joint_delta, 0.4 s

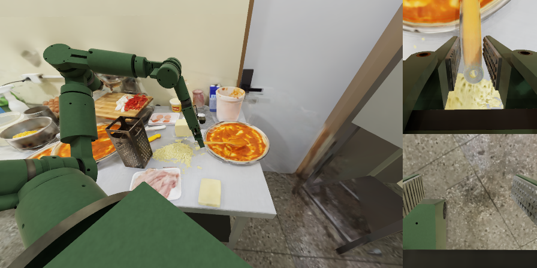R joints 122 -85 71 133 16 -145 -151, 371 -435 -85, 30 -1 -95, 1 -100 1, 85. L joints -52 49 35 -109 -124 67 -7, 496 315 73, 18 -19 -97, -73 -69 0, 24. Torso joints 25. Base. Head 35 38. Camera 99 34 504, 64 45 -62, 57 -82 -1

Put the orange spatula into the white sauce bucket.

L446580560587576491598480 B500500500 E500500
